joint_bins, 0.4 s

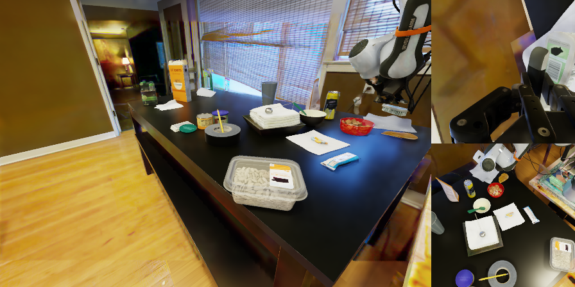R joints -23 42 -35 -112 -64 151 43, 279 -603 119, -40 -67 -62, 33 53 -78, 18. Camera 167 504 330, 71 -54 -45, -62 -78 -5

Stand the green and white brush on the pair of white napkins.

128 137 127 134 128 128 132 1
